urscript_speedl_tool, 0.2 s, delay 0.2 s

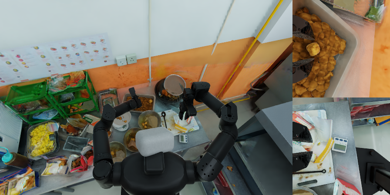R 277 1073 531, 2 97 -22, -99 0 -12, 19. L -135 1233 774, -22 84 50, 92 1 38, 42. Camera 1268, -1 83 56, 100 1 0

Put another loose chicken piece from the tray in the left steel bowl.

speedl(in_tool([0.000, 0.000, 0.000, 0.00, 0.00, 0.00]), a=5) # right
rq_move(201) # right
speedl(in_tool([-0.002, -0.001, 0.001, 0.00, 0.02, 0.00]), a=5) # left
rq_move(171) # left
